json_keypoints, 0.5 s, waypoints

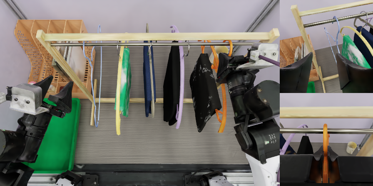R 383 -244 516, 100 4 0, 4 -100 -3, 6. L 287 217 539, 97 -25 6, -24 -97 -10, 49. Camera 85 3 970, 37 0 -93, 0 -100 0
{"right": {"points": [263.1, -249.1, 515.9, 382.4, -230.7, 516.5, 383.5, -256.9, 515.6]}, "left": {"points": [170.7, 246.3, 531.9, 278.5, 183.5, 535.7, 295.0, 250.0, 542.7]}}

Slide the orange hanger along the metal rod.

{"right": {"points": [267.4, -236.0, 512.7, 386.9, -222.1, 517.1, 387.6, -242.1, 516.5]}, "left": {"points": [170.8, 246.2, 531.9, 278.5, 182.9, 535.8, 295.3, 250.4, 542.9]}}
